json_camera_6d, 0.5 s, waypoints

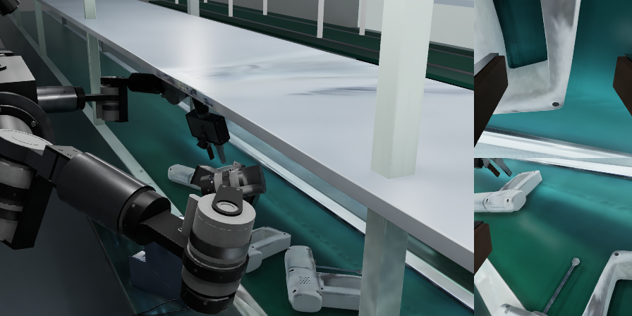R 0 64 1419, 18 1 98, 91 39 -17, 74. L -66 -1 1964, 23 82 53, -70 -24 67, 49. Camera 730, 0 -94 -33
{"right": {"position": [0.000, 0.064, 1.419], "rotation": [0.383, -0.922, -0.064, 0.905, 0.388, -0.173], "gripper": 0.074}, "left": {"position": [-0.066, -0.001, 1.964], "rotation": [-0.674, 0.529, -0.516, -0.701, -0.236, 0.673], "gripper": 0.049}}

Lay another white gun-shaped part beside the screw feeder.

{"right": {"position": [0.032, 0.148, 1.513], "rotation": [0.459, -0.854, 0.247, 0.770, 0.244, -0.589], "gripper": 0.074}, "left": {"position": [-0.066, -0.001, 1.964], "rotation": [-0.674, 0.529, -0.516, -0.701, -0.236, 0.673], "gripper": 0.049}}
